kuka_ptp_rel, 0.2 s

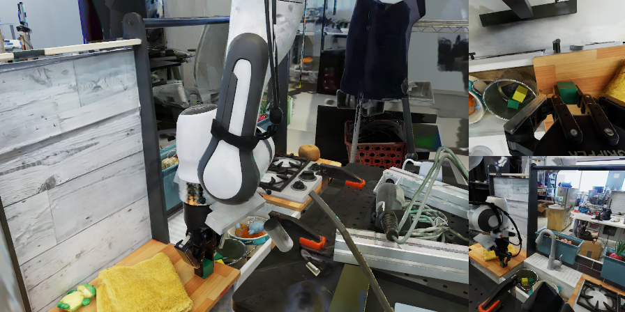R joints 19 56 -2 -116 2 173 20, 506 154 129, 0 -1 -100, 7 100 -1, 29. Camera 80 676 646, 52 -77 -37, -83 -56 0

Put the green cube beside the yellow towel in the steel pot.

PTP_REL {A1 0.25, A2 -6.21, A3 -0.26, A4 -4.16, A5 -0.04, A6 -2.12, A7 0.01}
GRIP(0.1)
